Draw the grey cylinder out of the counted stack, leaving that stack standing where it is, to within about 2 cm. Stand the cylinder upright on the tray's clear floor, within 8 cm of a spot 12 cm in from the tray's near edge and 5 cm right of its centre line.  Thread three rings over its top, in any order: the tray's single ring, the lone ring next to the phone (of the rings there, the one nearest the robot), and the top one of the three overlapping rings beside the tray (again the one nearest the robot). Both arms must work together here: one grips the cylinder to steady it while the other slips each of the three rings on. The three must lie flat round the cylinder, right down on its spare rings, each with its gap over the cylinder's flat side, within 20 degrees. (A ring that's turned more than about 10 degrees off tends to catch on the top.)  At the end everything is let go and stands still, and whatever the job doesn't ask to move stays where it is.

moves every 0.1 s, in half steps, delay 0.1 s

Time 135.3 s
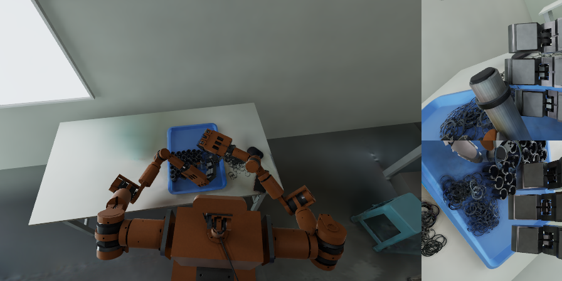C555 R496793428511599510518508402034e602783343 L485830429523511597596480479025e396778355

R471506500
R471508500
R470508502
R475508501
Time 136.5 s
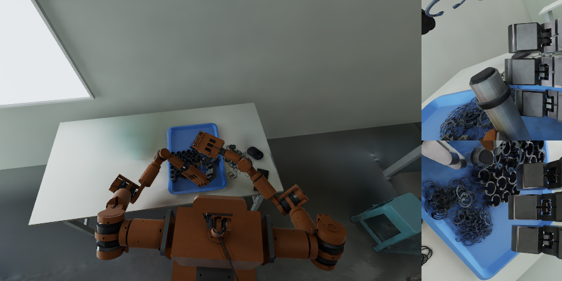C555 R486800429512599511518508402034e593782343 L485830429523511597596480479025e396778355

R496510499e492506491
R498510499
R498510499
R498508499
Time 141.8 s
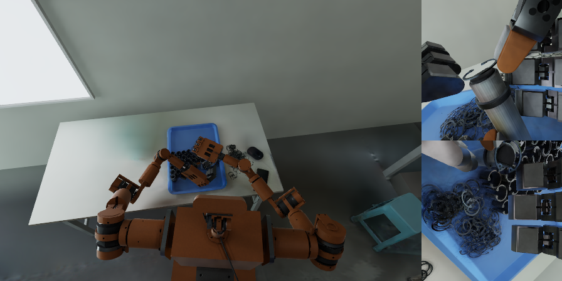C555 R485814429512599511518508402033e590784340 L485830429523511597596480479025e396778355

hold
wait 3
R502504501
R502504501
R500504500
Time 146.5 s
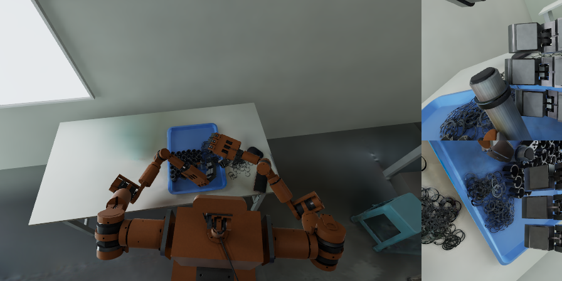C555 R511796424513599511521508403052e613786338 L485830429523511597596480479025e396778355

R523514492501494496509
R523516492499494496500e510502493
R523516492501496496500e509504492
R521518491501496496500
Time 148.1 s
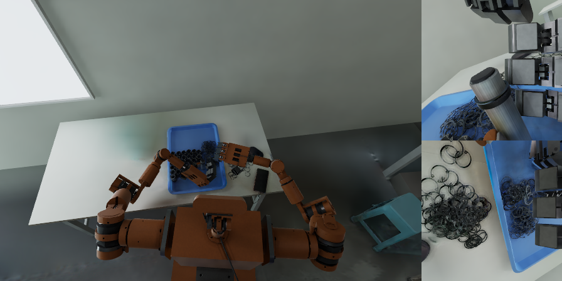C555 R528808418521596517535509407068e625787334 L485830429523511597596480479025e396778355

R521514493501496498507
R523518492501494496500
R522518490499494496500
R523516492
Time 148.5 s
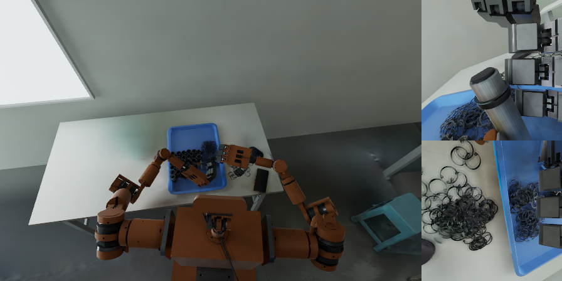C555 R532811416522596518538508408074e627786333 L485830429523511597596480479025e396778355

R523516492501496496500
R523516492501494496500
R514510494
R514512494501496498506
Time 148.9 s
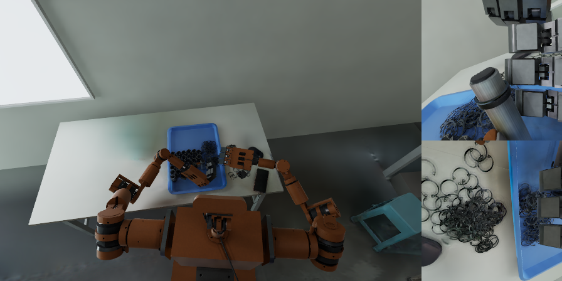C555 R536814415524595519542508409074e630786331 L485830429523511597596480479025e396778355

R520514495501496496506
R523516492501496496500
R523516492501496496500
R524518490499494496500
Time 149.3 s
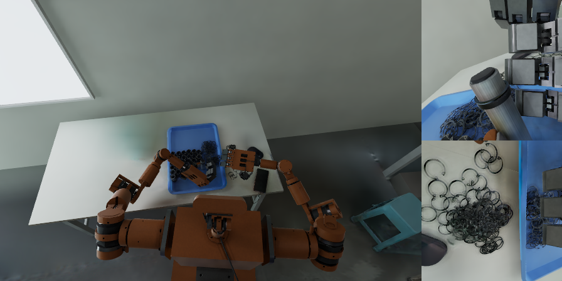C555 R540817413526594521544508411079e631786331 L485830429523511597596480479025e396778355

R521516491501494496500
R519514493
R514510496501498498500
R514510494499496498507
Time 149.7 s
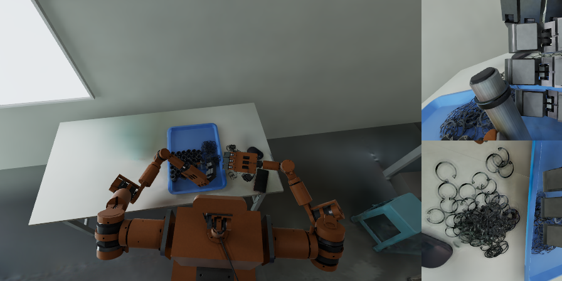C555 R544820412527594522547507412080e633786330 L485830429523511597596480479025e396778355

R514510494501496498507
R514510496501496498500
R514510496
R511508497501498498500
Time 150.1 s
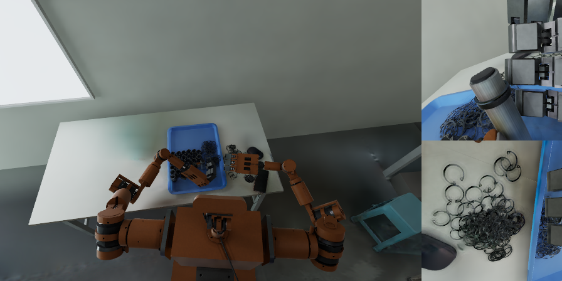C555 R547822411528593523550507413086e634786329 L485830429523511597596480479025e396778355

R509508496
R509506496501498498500
R509506496
R509506498501498498500
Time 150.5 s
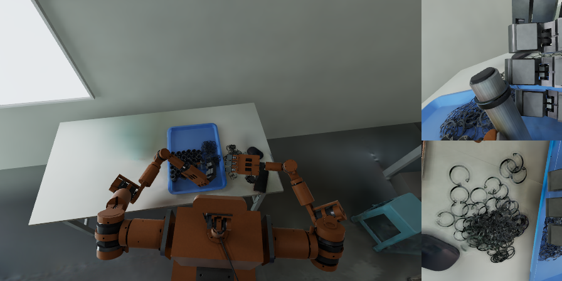C555 R549823410529593524551507414086e635786329 L485830429523511597596480479025e396778355

R507504498
R507504498
R507504498500498500500
R504504499
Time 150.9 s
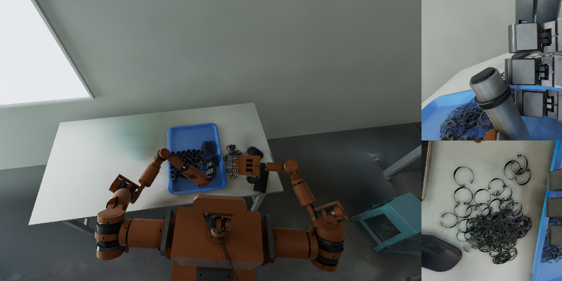C555 R550824410529592524552506415086e636785328 L485830429523511597596480479025e396778355

R504504499
R504502499501498498500
R503502497
R504502499
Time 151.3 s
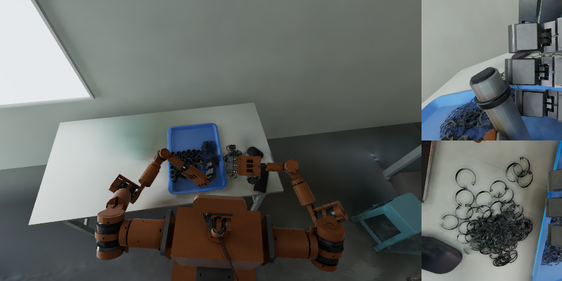C555 R551825409529592525553506415086e636785328 L485830429523511597596480479025e396778355

R504502499
R502502499
R504504499
R504502499501498498500
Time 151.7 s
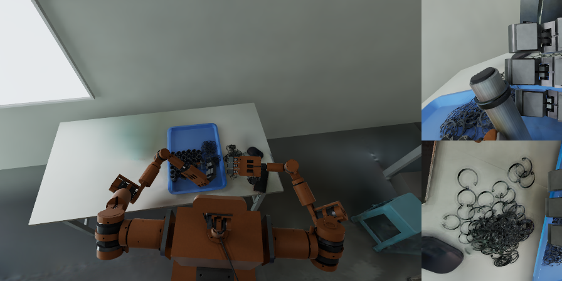C555 R552826409530592525553506415086e637785328 L485830429523511597596480479025e396778355

R504502499
R504502499
R504502499
hold
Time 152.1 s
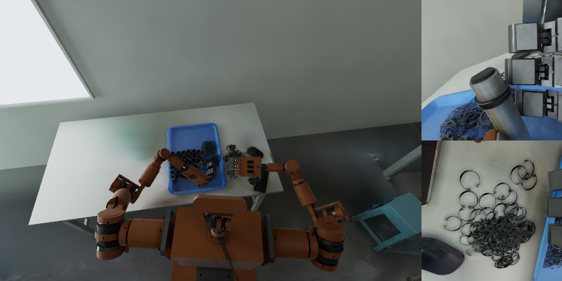C555 R553826408530592525554505416086e637785328 L485830429523511597596480479025e396778355

hold
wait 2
R506508502500496500511
R514512502499492498511
R515514500499492498500
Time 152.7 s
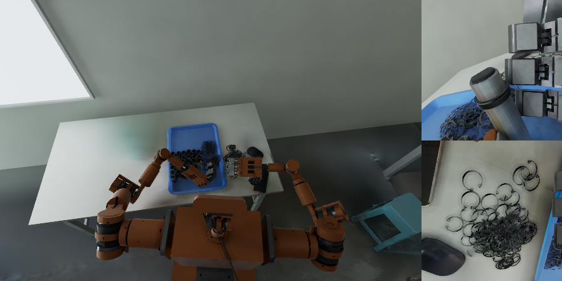C555 R555828409530592525555505417096e637785329 L485830429523511597596480479025e396778355

R512512501499492498500
R512510501499492498500
R510508503498494499500
R506506502
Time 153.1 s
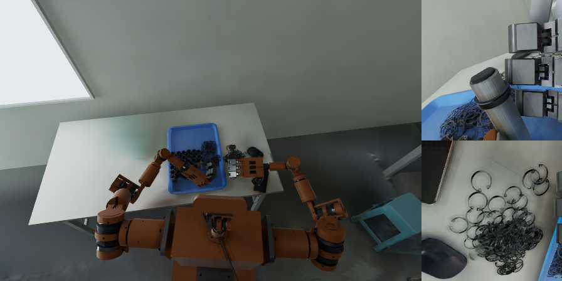C555 R557830409530592526560503420097e636783331 L485830429523511597596480479025e396778355

R504506501500498500506
R504508501501498498506
R502510499
R502510501
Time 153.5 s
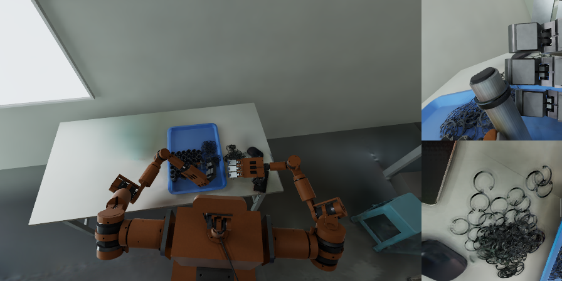C555 R558832409530592527561503421103e636783332 L485830429523511597596480479025e396778355

R502508501500498500500
R502508499
R502506499
R502506501500498500500
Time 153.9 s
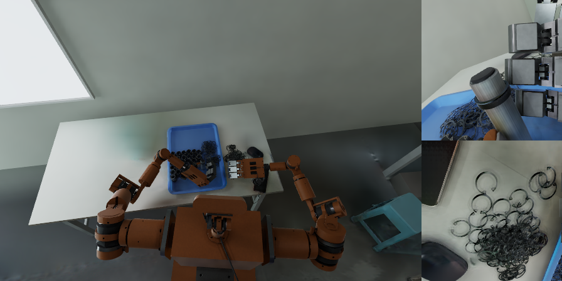C555 R559833409530591527562503421102e635783333 L485830429523511597596480479025e396778355

R502506501
R502504501
R502504501
R502504501
